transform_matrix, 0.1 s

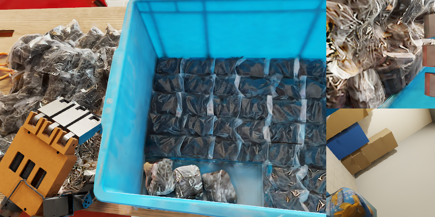R 326 -426 123, 93 2 -37, 0 100 4, 114, tips -129 -30 147, -226 -162 112, -204 -195 108, -176 -221 95. L 474 211 110, 6 -14 -99, 93 37 0, 70, tips -134 55 132, -164 134 127, -139 161 127, -111 184 115. Camera 389 -72 758, 32 22 -92, 17 -97 -17
right matrix: -0.373 -0.002 0.928 0.326 0.040 0.999 0.018 -0.426 -0.927 0.044 -0.373 0.123; gripper: 0.114; thumb: -0.129 -0.030 0.147; index: -0.226 -0.162 0.112; middle: -0.204 -0.195 0.108; ring: -0.176 -0.221 0.095
left matrix: -0.370 0.927 0.056 0.474 0.917 0.374 -0.137 0.211 -0.148 0.001 -0.989 0.110; gripper: 0.070; thumb: -0.134 0.055 0.132; index: -0.164 0.134 0.127; middle: -0.139 0.161 0.127; ring: -0.111 0.184 0.115

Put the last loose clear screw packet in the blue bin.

right matrix: -0.374 -0.001 0.927 0.325 0.040 0.999 0.017 -0.424 -0.926 0.044 -0.374 0.121; index: -0.225 -0.162 0.112; ring: -0.175 -0.220 0.096
left matrix: -0.371 0.927 0.052 0.479 0.921 0.375 -0.108 0.212 -0.119 0.008 -0.993 0.092; gripper: 0.060; thumb: -0.134 0.056 0.131; index: -0.155 0.126 0.129; middle: -0.129 0.153 0.128; ring: -0.102 0.176 0.116
